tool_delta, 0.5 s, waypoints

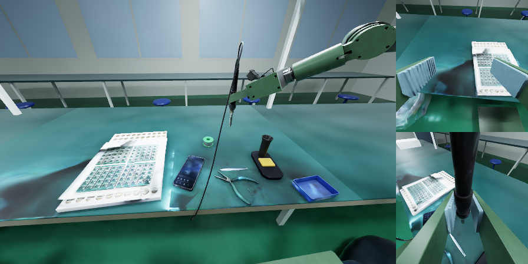R 121 124 433, -67 51 54, 62 -1 78, 20. L -507 121 227, -10 63 77, 99 0 13, 86. Base. Head -6 30. Camera 387, 0 52 86, 100 0 0

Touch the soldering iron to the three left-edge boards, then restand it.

R439609398495501504480 L500500500500500500499 B500500499 E500500
